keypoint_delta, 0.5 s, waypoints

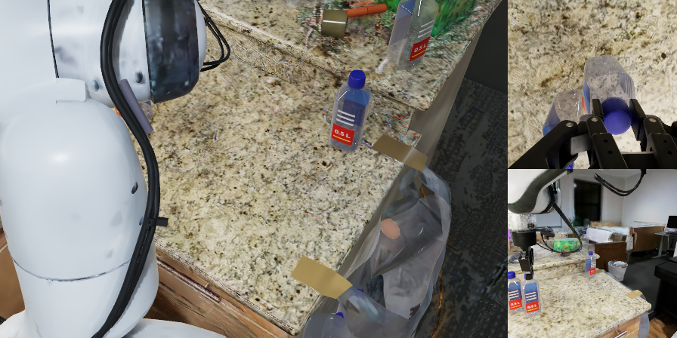R -237 684 797, -1 100 -1, -72 -1 -70, 31. Camera 874, 0 79 61, 100 0 0

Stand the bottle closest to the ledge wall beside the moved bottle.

R499519498524499522481500480
